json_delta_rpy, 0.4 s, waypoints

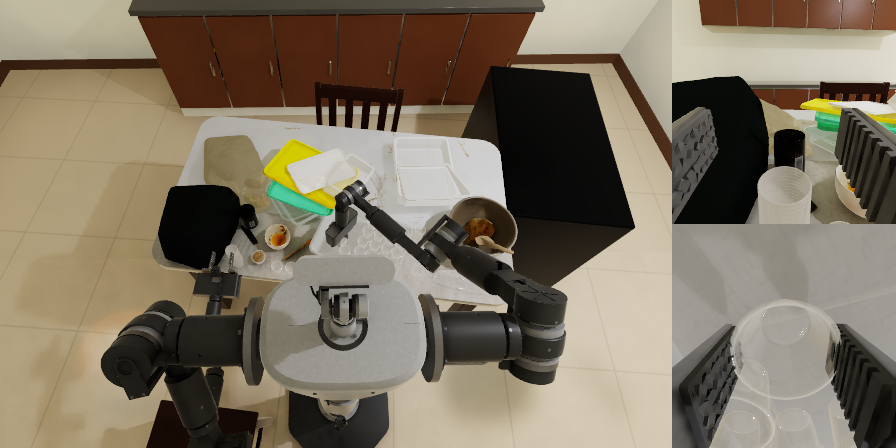R 509 -17 42, 0 -1 -100, 76 -65 0, 41. L 373 397 200, 99 -7 12, -7 -100 0, 56. Camera -179 15 1399, 49 -1 -87, -2 -100 0

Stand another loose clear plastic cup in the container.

{"right": {"position": {"x": 0.0, "y": 0.8, "z": -2.7}, "rotation": {"roll": 0.1, "pitch": 0.0, "yaw": 0.0}, "grip": 0.70}, "left": {"position": {"x": -0.1, "y": -0.1, "z": -0.2}, "rotation": {"roll": 0.0, "pitch": 0.1, "yaw": 0.0}}}
